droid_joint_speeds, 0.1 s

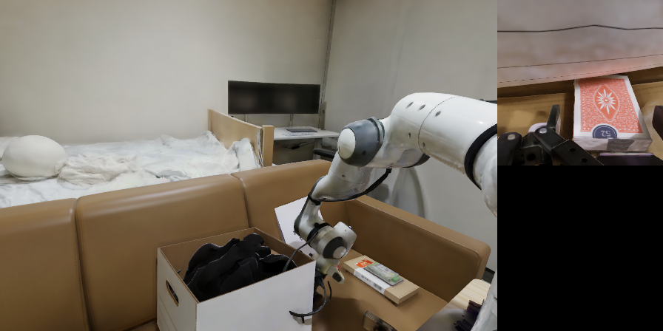R joints -21 80 3 -89 69 146 13, 520 -87 11, 18 53 -83, 98 -18 10, 88. Camera 0 465 736, 80 -53 -27, -54 -84 3

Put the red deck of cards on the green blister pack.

[-0.01, 0.01, 0.01, 0.01, -0.01, 0.01, 0.00, 0.00]
